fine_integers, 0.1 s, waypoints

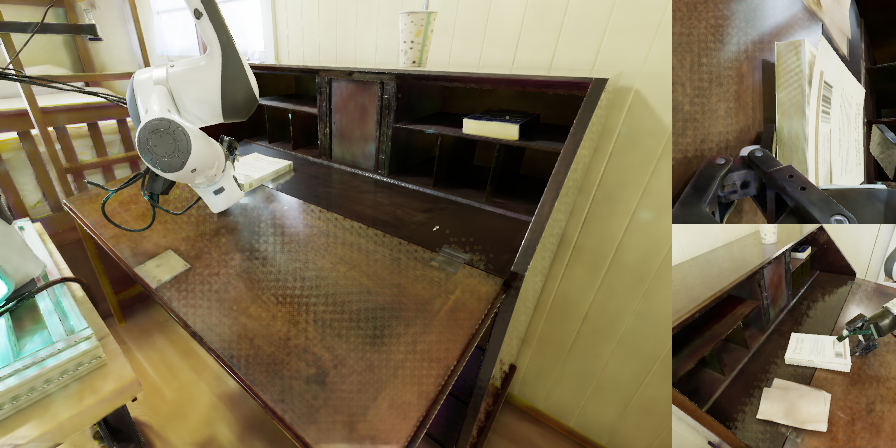R 440 15 20, 61 65 -45, 49 13 86, 68. Camera 67 -669 284, 65 60 -47, 68 -73 0
43955,1499,1986,12173,21647,14870,6824

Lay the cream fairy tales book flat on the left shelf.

47064,3828,4235,12060,20555,15011,6769
